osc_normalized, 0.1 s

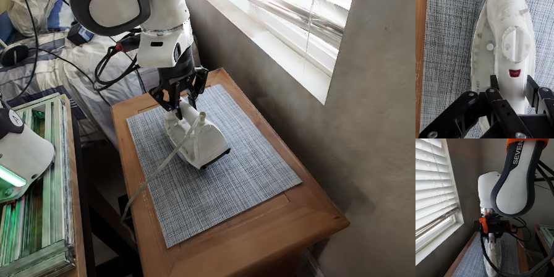R 370 -27 135, -2 1 -100, 98 21 -2, 35. Camera 286 -488 538, 17 65 -74, 91 -40 -13

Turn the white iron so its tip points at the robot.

[0.034, -0.034, 0.000, -0.001, 0.004, 0.114, 1.00]
